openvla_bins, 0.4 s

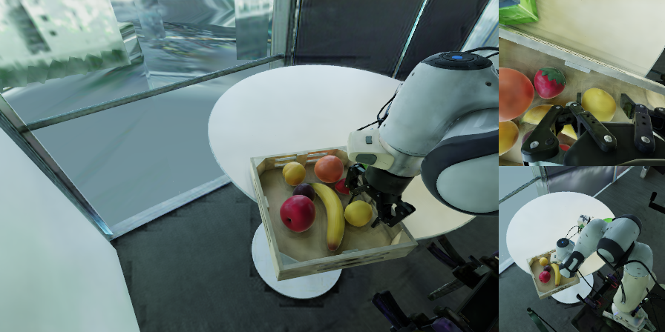R 264 107 553, 0 70 72, 48 63 -61, 64. Camera 503, 0 -69 -72

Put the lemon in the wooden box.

130 117 113 128 128 128 187
